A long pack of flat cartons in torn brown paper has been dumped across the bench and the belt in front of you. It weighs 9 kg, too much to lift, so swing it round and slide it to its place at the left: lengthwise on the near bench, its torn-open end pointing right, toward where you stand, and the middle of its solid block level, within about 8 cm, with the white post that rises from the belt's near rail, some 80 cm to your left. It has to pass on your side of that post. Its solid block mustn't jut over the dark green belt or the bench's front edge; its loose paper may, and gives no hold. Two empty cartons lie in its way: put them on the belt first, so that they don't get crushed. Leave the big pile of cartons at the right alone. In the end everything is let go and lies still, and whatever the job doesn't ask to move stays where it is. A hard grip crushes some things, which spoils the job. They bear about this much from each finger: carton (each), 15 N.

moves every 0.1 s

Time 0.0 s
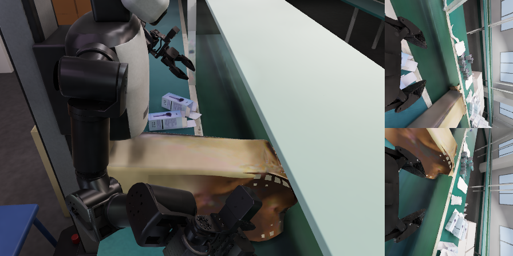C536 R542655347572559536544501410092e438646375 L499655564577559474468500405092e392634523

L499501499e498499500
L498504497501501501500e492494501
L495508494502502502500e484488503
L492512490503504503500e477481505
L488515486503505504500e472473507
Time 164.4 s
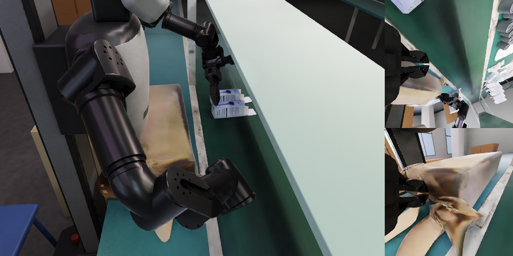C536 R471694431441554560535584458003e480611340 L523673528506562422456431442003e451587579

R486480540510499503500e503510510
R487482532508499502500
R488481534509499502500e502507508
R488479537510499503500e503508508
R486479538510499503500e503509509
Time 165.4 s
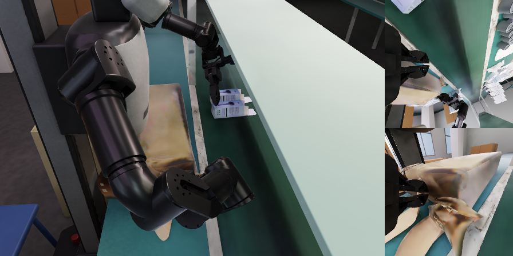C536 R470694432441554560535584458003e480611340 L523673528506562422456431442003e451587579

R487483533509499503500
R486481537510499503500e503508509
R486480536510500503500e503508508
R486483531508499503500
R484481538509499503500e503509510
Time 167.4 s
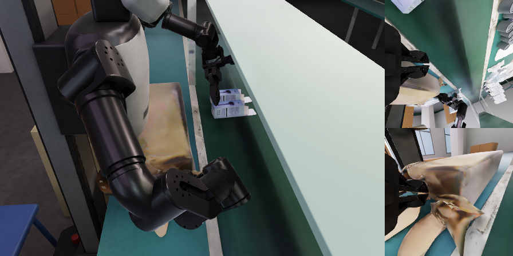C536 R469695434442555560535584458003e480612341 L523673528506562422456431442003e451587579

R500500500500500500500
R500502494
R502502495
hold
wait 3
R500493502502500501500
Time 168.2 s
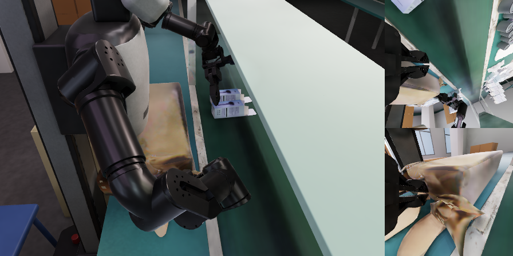C536 R469694434441554560535584458003e480612341 L523673528506562422456431442003e451587579

R499487505503499501500
R499488509504499501500
R500490512504499501500
R499493513504500501500
R499492516506500502500
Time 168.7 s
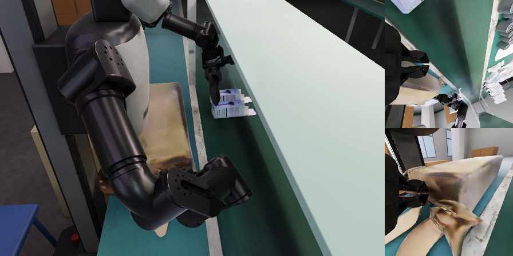C536 R468692435439551561534586461003e480612341 L523673528506562422456431442003e451587579

R499492518506500501500
R499492519504500500500
R499490519504501500500
R498490524505501500500e503506507
R497491521505500501500
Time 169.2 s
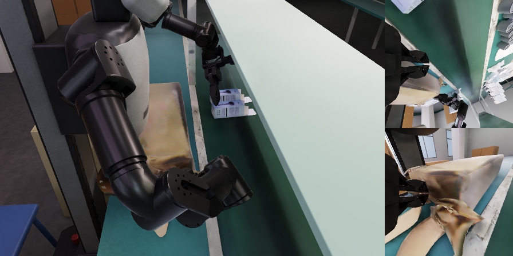C536 R468692435439552560534586461003e480612341 L523673528506562422456431442003e451587579

R496489529507501501500e503507508
R496490523506501501500
R496489527506501501500e501506506
R496489528506501500500e501506506
R494490523506501501500
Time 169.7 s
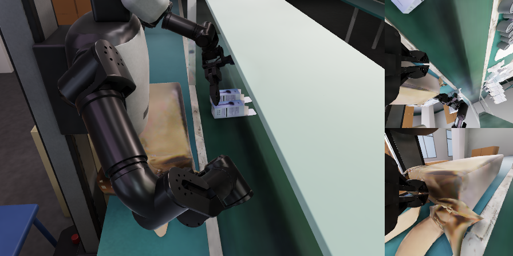C536 R468692435439552560534586461003e481612342 L523673528506562422456431442003e451587579

R493488528507501501500e501506506
R492488530507501501500e501507506
R490490525506500501500
R491487524506500502505e500505505
R491486523506500502505e501505504
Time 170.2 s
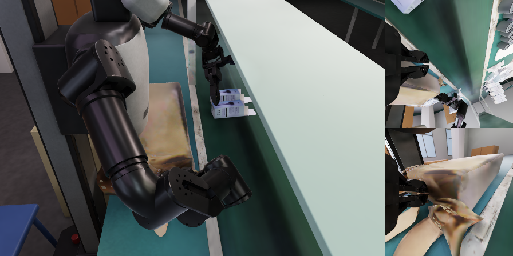C536 R468693436439553560534585460002e481613342 L523673528506562422456431442003e451587579

R493487524507501501500
R492484531508501502500e500506505
R491486526507500502500e501506506
R492487526507501501500
R488481544511501502500e501510510
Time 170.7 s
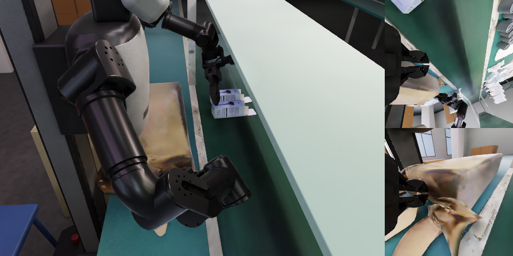C536 R468694436440553560535585460003e480613342 L523673528506562422456431442003e451587579

R488486528507500502500
R487484533508500502500e502508508
R485484532508500503500e501508508
R487486528507500503500
R485483536508500503500e501510510
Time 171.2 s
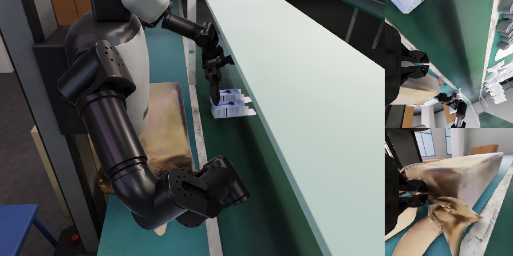C536 R467694437440553560535584459002e480614342 L523673528506562422456431442003e451587579

R486485530507500503500
R487482533508500503500e501507507
R488483529508500503500
R487480537510501503505e502507508
R486481535509501503500e502507507
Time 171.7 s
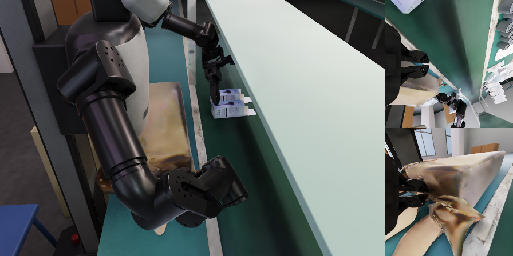C536 R467695437441554560535584459003e480614343 L523673528506562422456431442003e451587579

R500500500500500500500
R500500500500500500500
R503499497
R502500497
R502501498
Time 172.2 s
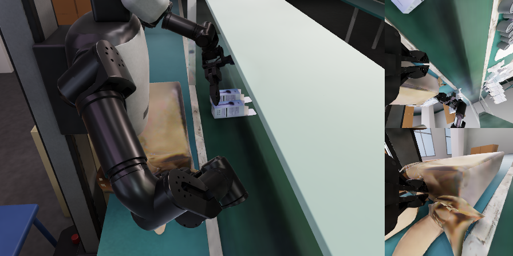C536 R467695437441553560535585459003e480614342 L523673528506562422456431442003e451587579

hold
hold
R501493502501500500500
R500487506503500501500
R499487510504500501500
R499489513504500501500
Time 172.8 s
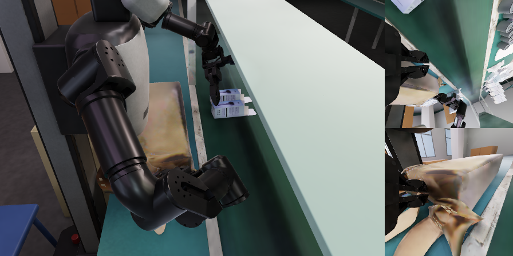C536 R467693438440552561534585460003e480614342 L523673528506562422456431442003e451587579

R498488517505500501500
R497488520506500502500
R498488522506501502500
R498487523506501501500
R499486522506501501500
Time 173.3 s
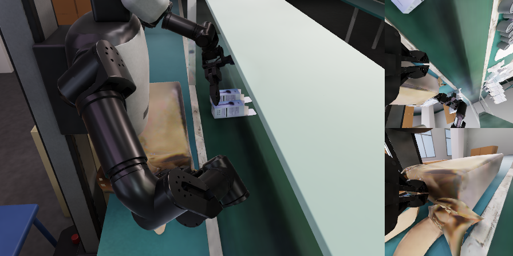C536 R467693438440552561534585460002e480614343 L523673528506562422456431442003e451587579

R500484522506500501505
R500484522507500501505
R500483522507501501505
R500483522507501501505
R500483522507502501506
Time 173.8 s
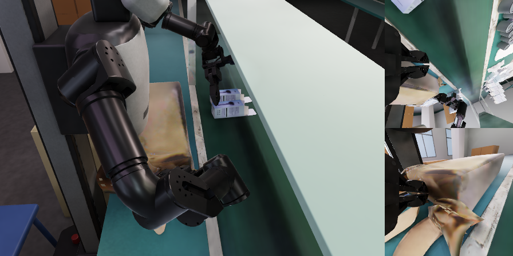C536 R467693438440552560534585460001e480614343 L523673528506562422456431442003e451587579

R501482522507502501506
R500483521507501501506
R500483522507501501506
R500483523507501502506
R500483523507501502506
R500482523507501501506
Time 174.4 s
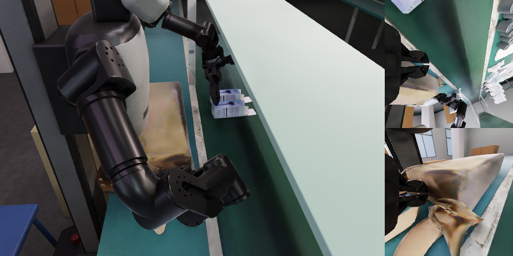C536 R467693438439552560534585460000e480614343 L523673528506562422456431442003e451587579

R500482524507502501506
R500481524507502501506
R501481524507501501506
R501480524508501501506
R501480524508501501506
R501480524508501502506
R501480525508502502506
R501480526508502501506
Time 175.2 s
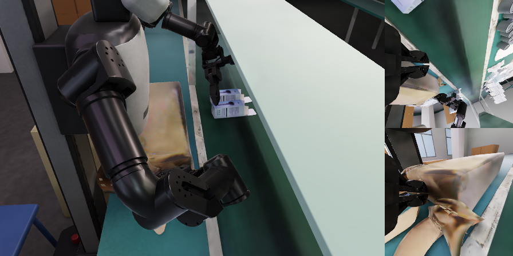C536 R467693438440553560534585459000e480614343 L523673528506562422456431442003e451587579

R500480526508502501506
R500479526508501501506
R501479527508501502506
R501478527508502502506
R501478527508502502506
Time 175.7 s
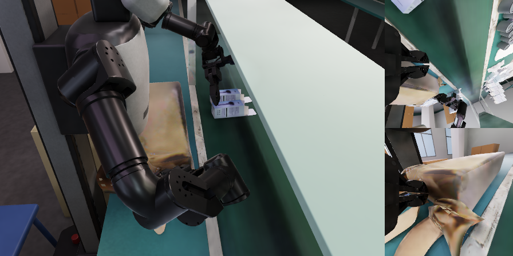C536 R467693438440554559534584459000e481614343 L523673528506562422456431442003e451587579

R501478527508502502506
R501478527509502502506
R501477527509502502506
R500477528509502502506
R500477529509502502506
R500477529509502502506
R500477530509502502506
